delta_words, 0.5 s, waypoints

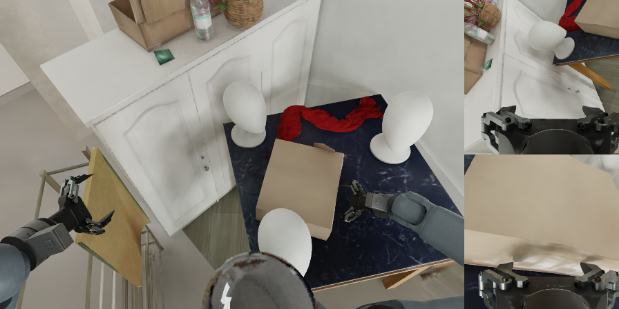R 308 1051 518, -48 72 50, 29 -41 87, 103. L -368 645 357, 18 57 80, 34 73 -60, 103. Camera 1117, -6 82 58, 100 8 0

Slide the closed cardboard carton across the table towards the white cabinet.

R right 1 up 2 ccw 1 L right 0 tipaway 0
